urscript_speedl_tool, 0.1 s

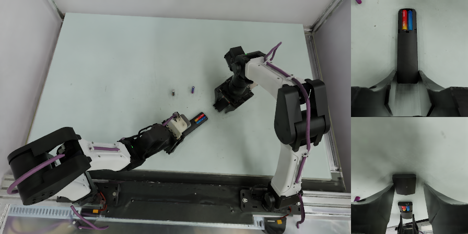R 196 808 368, 0 100 -2, 61 -1 -79, 54. L 17 801 242, 66 54 52, 62 0 -79, 38. Camera 821, 1 93 36, 100 -1 0

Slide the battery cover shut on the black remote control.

speedl(in_tool([0.000, 0.000, 0.000, 0.00, 0.00, 0.00]), a=5) # right
rq_move(105) # right
speedl(in_tool([0.000, 0.000, 0.000, 0.00, 0.00, 0.00]), a=5) # left
rq_move(255) # left
